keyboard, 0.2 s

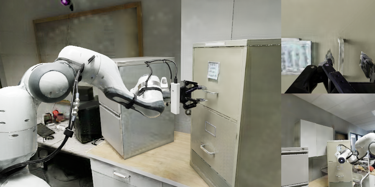R 289 224 869, 99 1 11, -1 100 1, 50. Camera 753, -1 24 97, 100 4 0

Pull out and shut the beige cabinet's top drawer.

> d4 w1 x1
